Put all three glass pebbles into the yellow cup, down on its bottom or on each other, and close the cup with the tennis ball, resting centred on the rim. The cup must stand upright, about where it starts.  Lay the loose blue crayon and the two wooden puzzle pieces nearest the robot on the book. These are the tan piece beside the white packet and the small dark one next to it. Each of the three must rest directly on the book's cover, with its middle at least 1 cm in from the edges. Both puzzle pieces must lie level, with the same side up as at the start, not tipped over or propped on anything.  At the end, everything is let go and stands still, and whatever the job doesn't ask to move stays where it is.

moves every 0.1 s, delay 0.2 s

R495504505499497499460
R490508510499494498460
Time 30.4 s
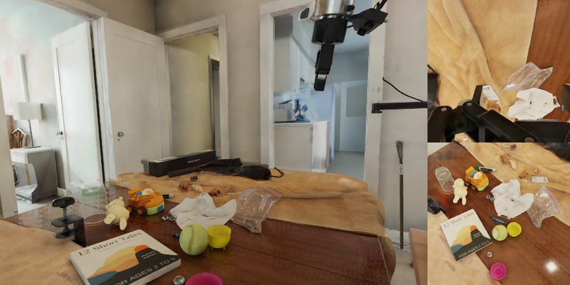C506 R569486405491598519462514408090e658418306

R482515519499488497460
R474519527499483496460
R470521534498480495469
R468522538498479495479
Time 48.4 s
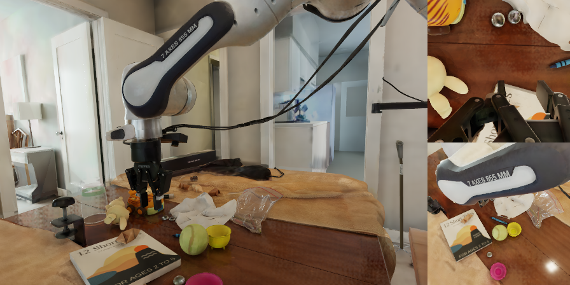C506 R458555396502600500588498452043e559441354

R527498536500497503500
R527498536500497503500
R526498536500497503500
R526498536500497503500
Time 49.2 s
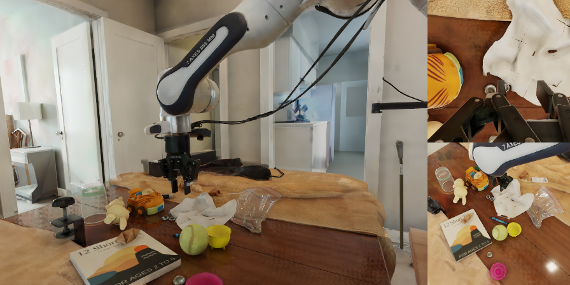C506 R475554420503600500587497452043e565437362

R524499537499497503500
R524498536500497503500
R524498536500497503500
R523498536499497503500
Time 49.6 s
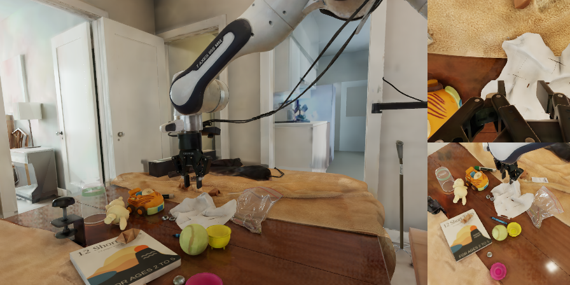C506 R483554432503600500588497452043e568437367

R522499536499497503500
R521503537499497503500
R519506535499498503500
R511506526499498503500
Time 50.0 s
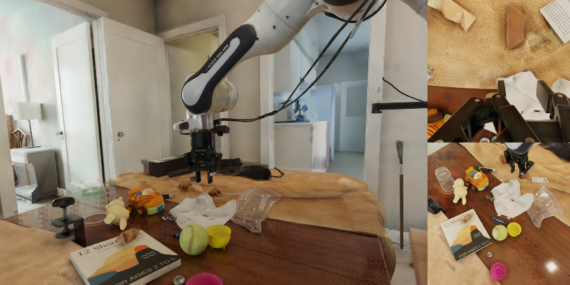C506 R491553443503600500588497452043e571437371

R506513521499498503500
R501517516499497503500
R498521514499497503500
R496521514499497504500
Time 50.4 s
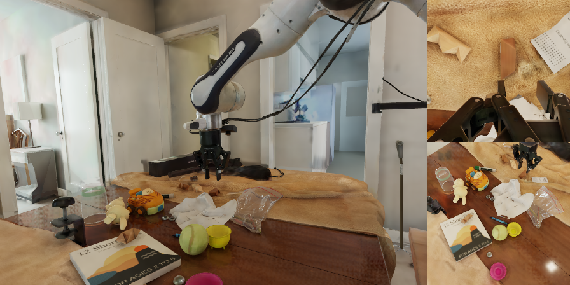C506 R498554451503600500587497451043e573437374

R495518514500497504500
R493517512500498504500
R491515509500498504500
R490515507500498504500
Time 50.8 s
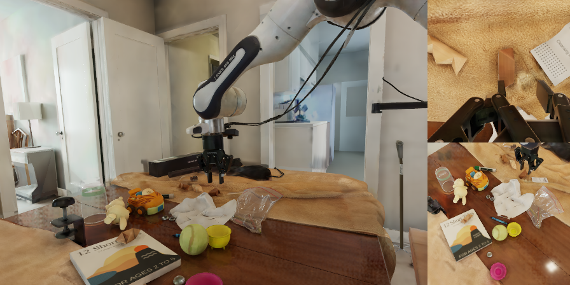C506 R500558453504600500588496452043e573439376

R490516507500498504500
R491517507500498505500
R491514507500498505500
R491511506500498504500
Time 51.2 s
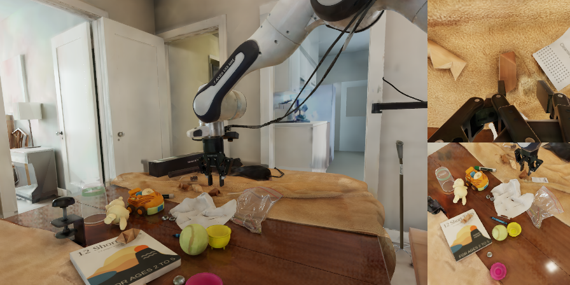C506 R500560453504600500588496452043e572441376

R491508505499498504500
R491506505499498504500
R491506505499498504500
R491506505499498504500
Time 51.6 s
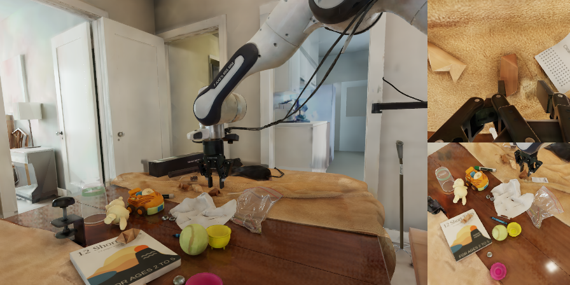C506 R500562454504600500588496452043e572442377

R492506504499498504500
R493505502499499503500
R495503501
R497501500
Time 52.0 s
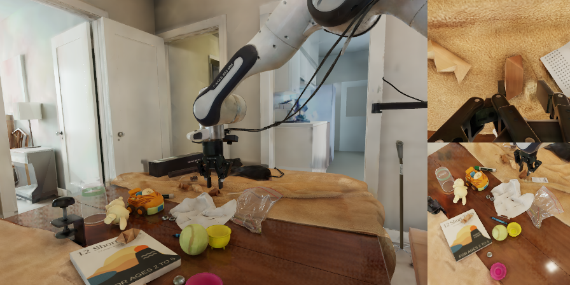C506 R499563455502600500588498453043e572443378

hold
hold
hold
R501499499
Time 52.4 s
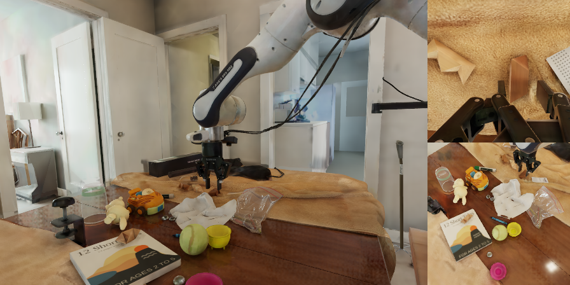C506 R498564455501600499589499454043e571444379

R502499499
R502499499
R502499499
R502499499
R502499499
R501505501
R501509502500501500500
R500512503
R500514503
R499515503
R498514502
R497512501
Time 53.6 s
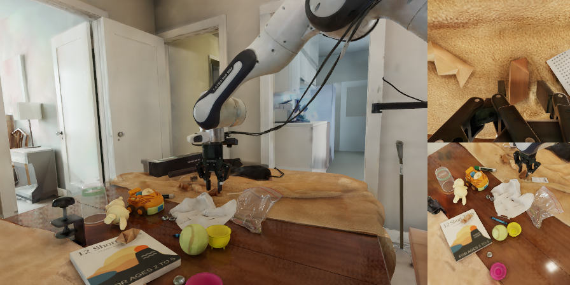C506 R498566456501600499588499453043e571445379

R498511501
R498509500
R499507500
R499505500
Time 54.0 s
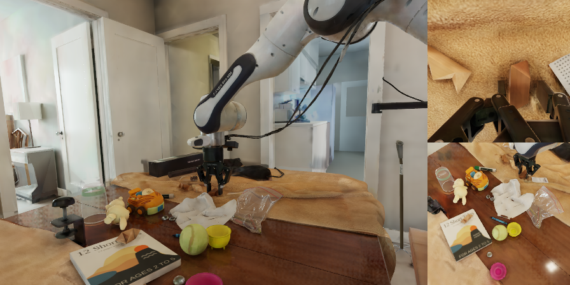C506 R499569456501600499588499453043e571446380

R499504500
R499503500
R499503500
R499503499
R499502499
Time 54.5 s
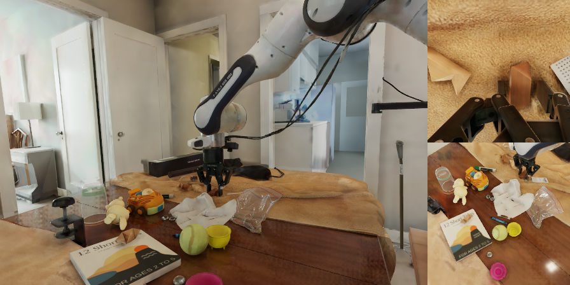C506 R499570456501600499588499453043e570446380

hold
hold
hold
R500499500500501500460
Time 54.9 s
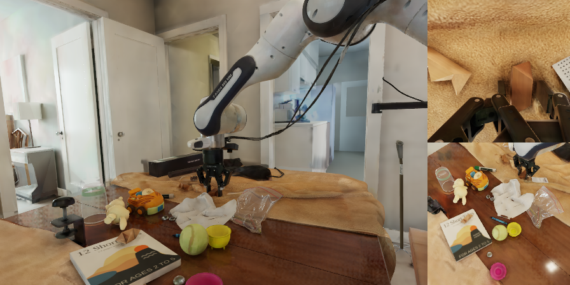C506 R498570455500600499588499453043e570447380

R500499500500501500460
R500499500500501500461
R501500499500501500472
R502500499500501499479
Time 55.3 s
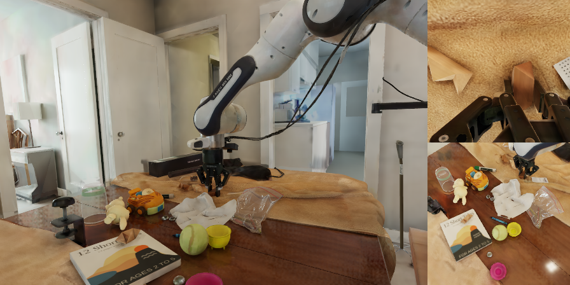C506 R498570456500600499588500453025e570447380

R502500499500501499479
R502500499500501499479
hold
hold
hold
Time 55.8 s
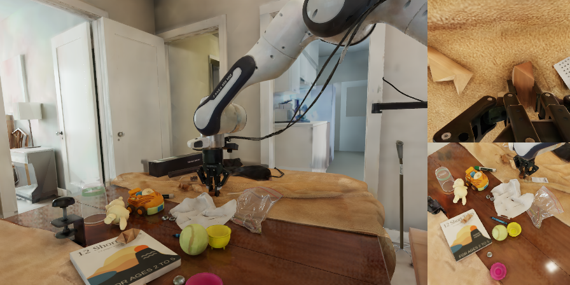C506 R498570456500600499588500453022e570447380

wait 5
R502492499
R502484498500501499490
R501470497500504500490
R499457496500506500490
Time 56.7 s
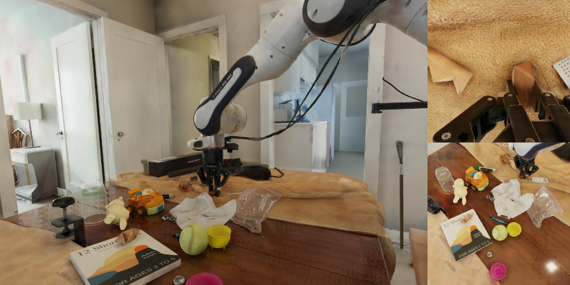C506 R498570456500600499588500452022e571446380

R496449490501508500490
R495446484501509500490
R492453474501510499490
R491461467501510499490
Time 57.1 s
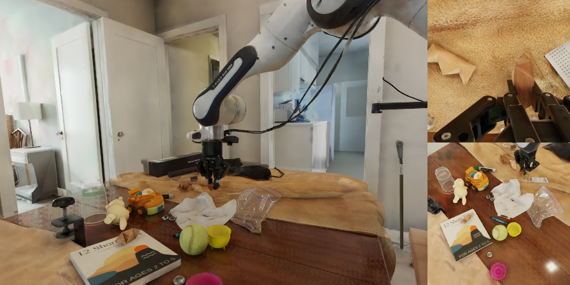C506 R497561455500600499584500446022e572442378

R489474461501510499490
R488483458501509499490
R487491457501509499490
R487495459501510499490
